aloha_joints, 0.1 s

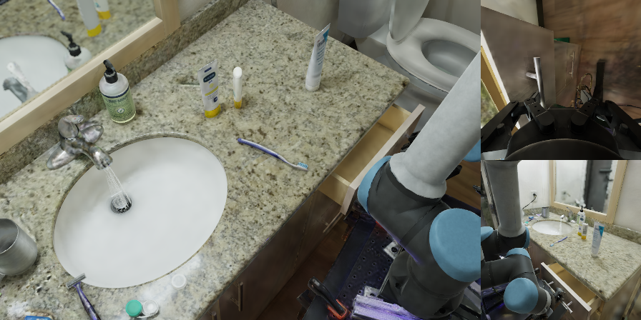R joints -291 -69 145 -148 -63 -21, 130 -338 -113, 52 11 -85, -85 12 -51, 85. Camera 144 503 921, 31 -48 -82, -84 -54 0
[-5.087, -1.206, 2.539, -2.575, -1.108, -0.363, 1.00]

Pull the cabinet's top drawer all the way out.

[-5.091, -1.212, 2.540, -2.576, -1.114, -0.366, 1.00]
